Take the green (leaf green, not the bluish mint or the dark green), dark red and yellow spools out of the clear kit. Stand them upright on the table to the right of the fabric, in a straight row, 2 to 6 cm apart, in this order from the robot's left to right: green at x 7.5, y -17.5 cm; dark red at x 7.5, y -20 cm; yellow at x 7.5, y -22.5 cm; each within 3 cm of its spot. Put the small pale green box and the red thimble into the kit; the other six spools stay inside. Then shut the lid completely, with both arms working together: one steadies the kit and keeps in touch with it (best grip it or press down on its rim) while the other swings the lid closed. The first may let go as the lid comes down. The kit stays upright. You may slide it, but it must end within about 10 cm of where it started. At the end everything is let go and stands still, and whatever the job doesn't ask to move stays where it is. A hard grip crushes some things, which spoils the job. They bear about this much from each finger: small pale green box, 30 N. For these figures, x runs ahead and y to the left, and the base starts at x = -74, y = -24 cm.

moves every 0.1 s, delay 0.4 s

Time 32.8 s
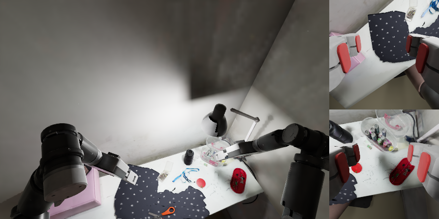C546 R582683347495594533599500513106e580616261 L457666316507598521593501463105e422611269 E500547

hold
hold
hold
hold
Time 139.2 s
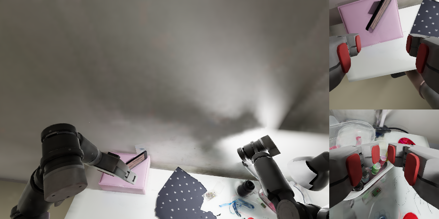C546 R648709295567569474484479404023e582612267 L457666314507598521593501463105e422611268 E500547

hold
hold
hold
hold
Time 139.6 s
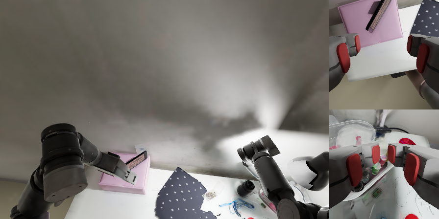C546 R649709295567569474484479403023e582612268 L457666314507598521593501463105e422611268 E500547

hold
hold
hold
hold
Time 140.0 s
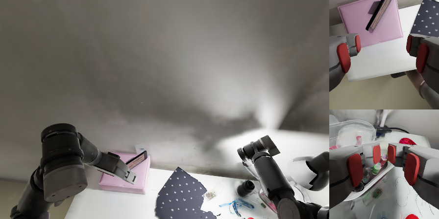C546 R649709295567569474484479403023e582612268 L457666314507598521593501463104e422611268 E500547

hold
hold
hold
hold
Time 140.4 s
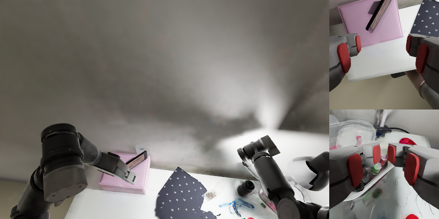C546 R649709295567569474484480403023e582612268 L457666314507598521593501463105e422611268 E500547

hold
hold
hold
hold
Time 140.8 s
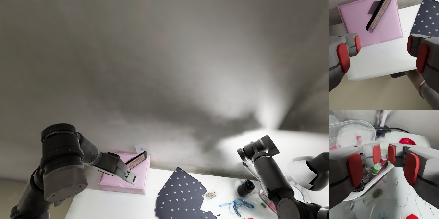C546 R649709295567569474484480403023e582612268 L457666314507598521593501463105e422611268 E500547

hold
hold
hold
hold
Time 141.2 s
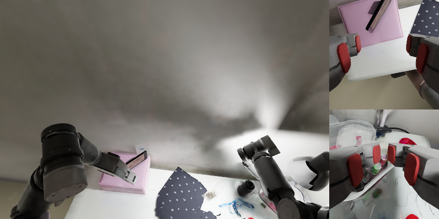C546 R649709295567569474484480403023e582612268 L457666314507598521593501463104e422611268 E500547

hold
hold
hold
hold
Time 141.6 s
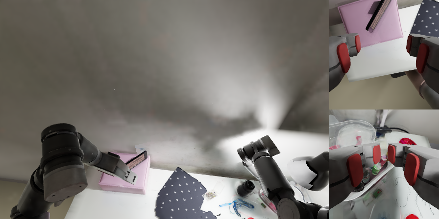C546 R649709295567569474484480403023e582612268 L457666314507598521593501463106e422611268 E500547

hold
hold
hold
hold
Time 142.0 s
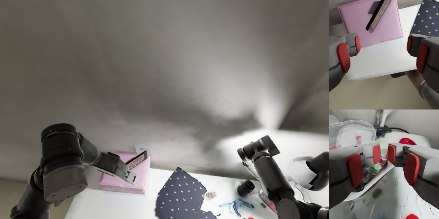C546 R649709295567569474484480403023e582612268 L457666314507598521593501463105e422611268 E500547

hold
hold
hold
hold
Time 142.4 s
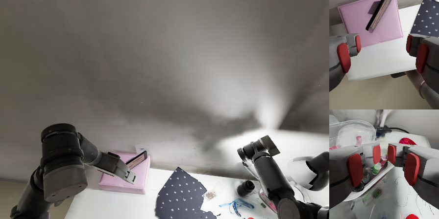C546 R649709295567569474484480403023e582612268 L457666314507598521593501463104e422611268 E500547

hold
hold
hold
hold
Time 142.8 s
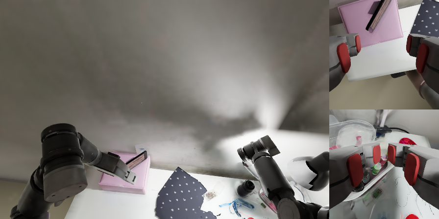C546 R649709295567569474484480403023e582612268 L457666314507598521593501463105e422611268 E500547

hold
hold
hold
hold
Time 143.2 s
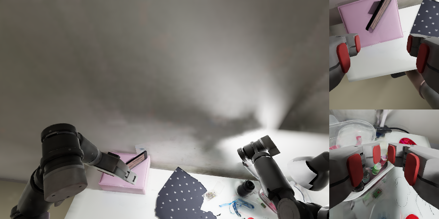C546 R649709295567569474484480403023e582612268 L457666314507598521593501463105e422611268 E500547

hold
hold
hold
hold
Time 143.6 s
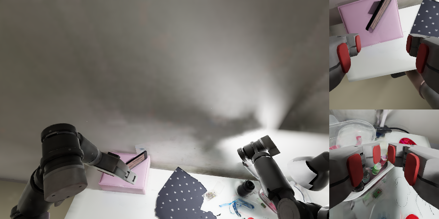C546 R649709295567569474484480403023e582612268 L457666314507598521593501463104e422611268 E500547

hold
hold
hold
hold
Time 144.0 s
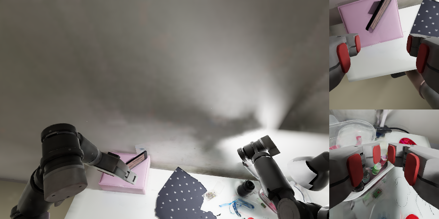C546 R649709295567569474484480403023e582612268 L457666314507598521593501463106e422611268 E500547

hold
hold
hold
hold
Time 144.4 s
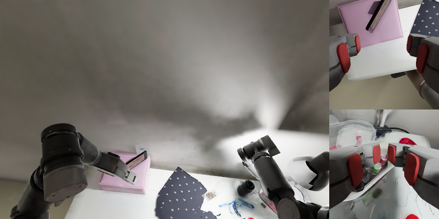C546 R649709295567569474484480403023e582612268 L457666314507598521593501463105e422611268 E500547

hold
hold
hold
hold
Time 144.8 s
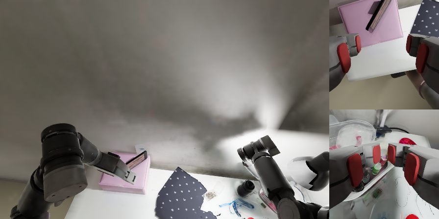C546 R649709295567569474484480403023e582612268 L457666314507598521593501463105e422611268 E500547

hold
hold
hold
hold
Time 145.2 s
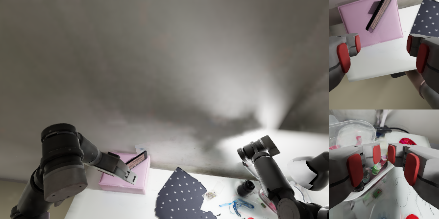C546 R649709295567569474484480403023e582612268 L457666314507598521593501463106e422611268 E500547

hold
hold
hold
hold
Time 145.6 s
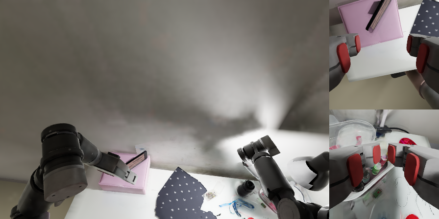C546 R649709295567569474484480403023e582612268 L457666314507598521593501463105e422611268 E500547

hold
hold
hold
hold
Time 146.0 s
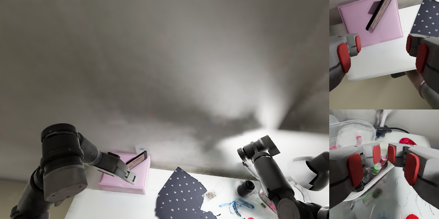C546 R649709295567569474484480403023e582612268 L457666314507598521593501463105e422611268 E500547

hold
hold
hold
hold
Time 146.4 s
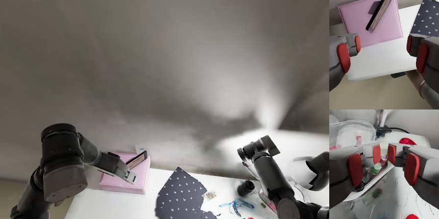C546 R649709295567569474484480403023e582612268 L457666314507598521593501463106e422611268 E500547

hold
hold
hold
hold
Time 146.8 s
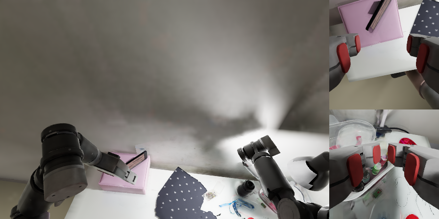C546 R649709295567569474484480403023e582612268 L457666314507598521593501463105e422611268 E500547

hold
hold
hold
hold
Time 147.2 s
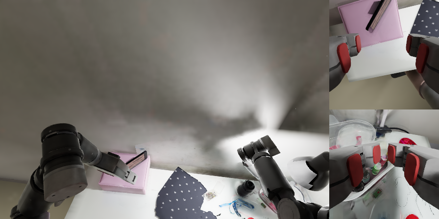C546 R649709295567569474484480403023e582612268 L457666314507598521593501463105e422611268 E500547

hold
hold
hold
hold
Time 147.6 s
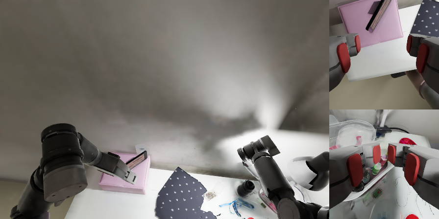C546 R649709295567569474484480403023e582612268 L457666314507598521593501463106e422611268 E500547

hold
hold
hold
hold
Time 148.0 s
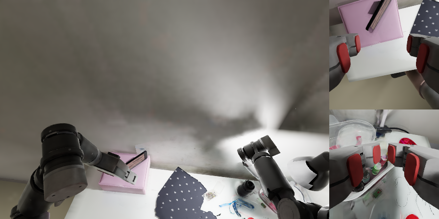C546 R649709295567569474484480403023e582612268 L457666314507598521593501463105e422611268 E500547

hold
hold
hold
hold
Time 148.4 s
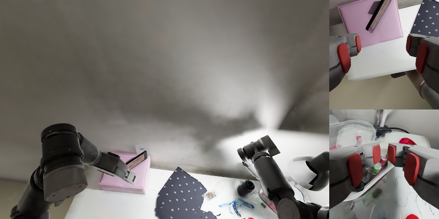C546 R649709295567569474484480403023e582612268 L457666314507598521593501463105e422611268 E500547

hold
hold
hold
hold
